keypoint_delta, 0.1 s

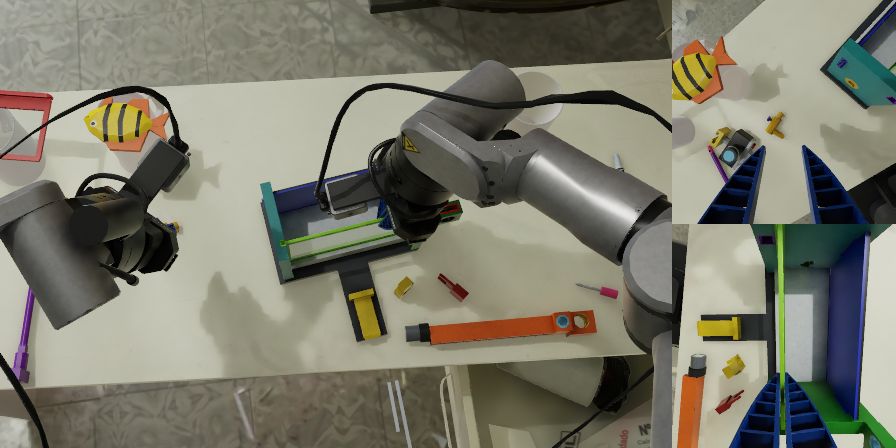R 66 1011 302, -23 97 -7, -25 1 97, 4. L -223 943 278, 10 92 37, 84 12 -52, 36. Camera 1125, 0 96 28, 100 0 0

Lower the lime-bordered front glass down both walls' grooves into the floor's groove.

R499504499499500505501500496 L500500500504500498497499502
